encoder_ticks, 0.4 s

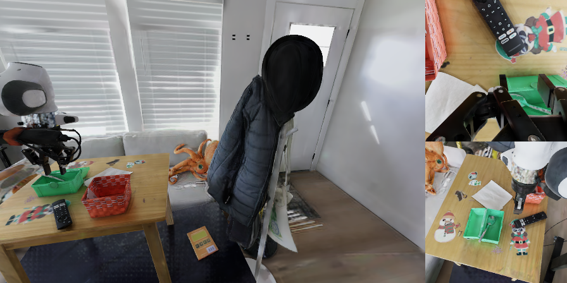R joints 10 -6 2 -114 5 109 -4, 511 130 137, -3 9 -99, -26 96 10, 40. Camera 15 -434 478, 92 2 -39, 3 -100 1
2161,1984,2071,747,2110,3284,2000,40

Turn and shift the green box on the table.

2167,2077,2078,891,2072,3233,2022,32
